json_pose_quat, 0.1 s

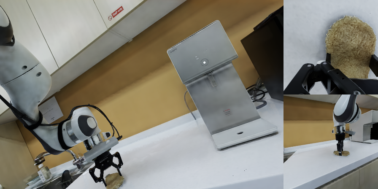R 515 190 10, 0 0 -100, -72 69 0, 66. Camera 38 -295 271, 93 37 3, 34 -83 -45
{"arm": {"position": [0.515, 0.190, 0.010], "rotation": [0.000, 0.394, -0.919, 0.002], "gripper": 0.066}}

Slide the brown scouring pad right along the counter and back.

{"arm": {"position": [0.515, 0.194, 0.009], "rotation": [0.000, 0.392, -0.920, -0.001], "gripper": 0.026}}
